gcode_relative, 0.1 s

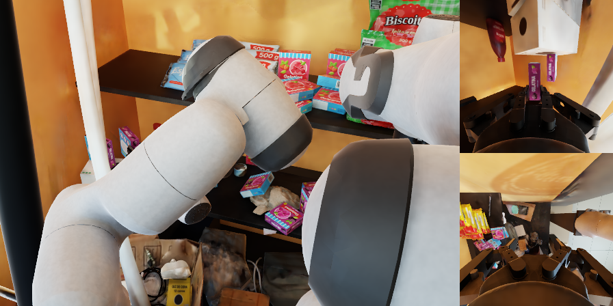R 332 -215 771, 0 0 -100, -100 0 0, 85. L 519 463 618, 56 83 1, -83 56 4, 24. Camera -328 -134 1264, 78 29 -55, 35 -94 0

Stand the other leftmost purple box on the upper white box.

T2 G91 G1 X-0.4 Y0.2 Z-3.2 A-0.4 B-0.5 C0.4 S24.1
